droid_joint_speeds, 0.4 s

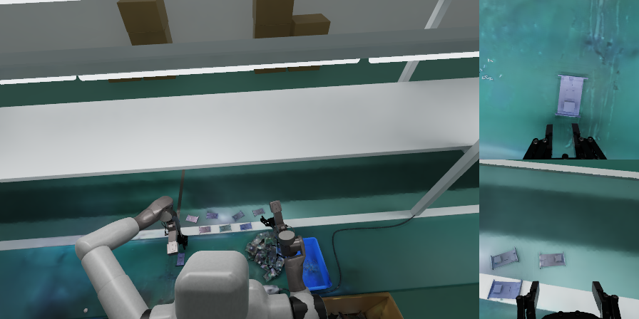R joints -7 13 1 -125 6 60 7, 471 -230 129, 81 13 -57, 16 -99 0, 70. L joints -98 40 126 -81 -2 -48 -62, 379 229 48, -27 -5 -96, -14 99 -1, 24. Camera -121 -63 1201, 68 -3 -73, -7 -100 -3

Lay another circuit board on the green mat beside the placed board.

[0.00, 0.00, 0.00, 0.00, 0.00, 0.00, 0.00, 0.00, 0.07, -0.28, -0.05, 0.58, -0.60, 1.14, -0.10, 0.65]
